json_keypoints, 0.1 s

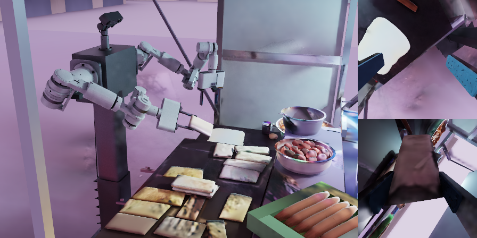R 406 138 132, 82 46 -35, 0 60 80, 60. L 409 424 158, -7 0 -100, -65 -75 5, 94. Camera 990 -1678 847, -32 88 -34, 94 34 0
{"right": {"points": [307.7, 82.9, 173.0, 405.7, 114.4, 99.5, 406.0, 161.9, 163.7]}, "left": {"points": [417.9, 424.6, 278.1, 371.9, 381.4, 161.3, 446.5, 467.4, 155.6]}}

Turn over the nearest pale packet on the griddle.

{"right": {"points": [308.3, 81.8, 171.9, 414.8, 108.9, 112.8, 398.4, 164.8, 148.4]}, "left": {"points": [417.8, 424.9, 278.1, 371.8, 381.4, 161.3, 446.5, 467.3, 155.5]}}
